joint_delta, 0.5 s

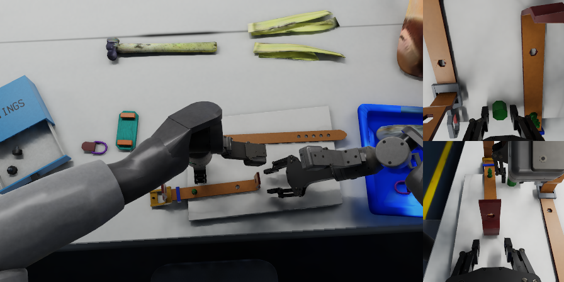R joints 63 52 -94 -69 50 -17 60, 412 -140 49, -6 85 -52, 100 7 0, 38. L joints -95 6 120 -69 -50 51 -49, 453 19 36, 0 1 -100, -100 1 0, 33. Camera 279 3 850, 28 -2 -96, -6 -100 0

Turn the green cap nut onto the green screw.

R500500500500500500500501 L502493505507503496495475
